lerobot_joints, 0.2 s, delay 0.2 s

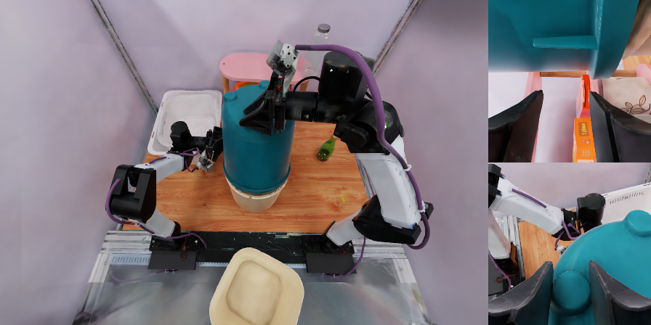R joints 45 89 131 -52 -31 -2, 204 16 534, 24 96 -15, 97 -25 -4, 34. L joints -10 93 48 45 83 89, 348 78 265, -4 -100 0, -2 0 -100, 44. Camera -112 11 859, 51 2 -86, 2 -100 -2
{"right_j1.pos": 44.6, "right_j2.pos": 89.1, "right_j3.pos": 131.4, "right_j4.pos": -51.8, "right_j5.pos": -30.9, "right_j6.pos": -2.3, "right_grip.pos": 40, "left_j1.pos": -10.0, "left_j2.pos": 92.8, "left_j3.pos": 47.9, "left_j4.pos": 44.7, "left_j5.pos": 82.5, "left_j6.pos": 89.0, "left_grip.pos": 51}

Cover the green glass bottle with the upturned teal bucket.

{"right_j1.pos": 44.5, "right_j2.pos": 89.0, "right_j3.pos": 132.3, "right_j4.pos": -49.0, "right_j5.pos": -31.2, "right_j6.pos": -2.3, "right_grip.pos": 0, "left_j1.pos": -10.1, "left_j2.pos": 93.0, "left_j3.pos": 47.6, "left_j4.pos": 45.3, "left_j5.pos": 82.5, "left_j6.pos": 89.2, "left_grip.pos": 52}
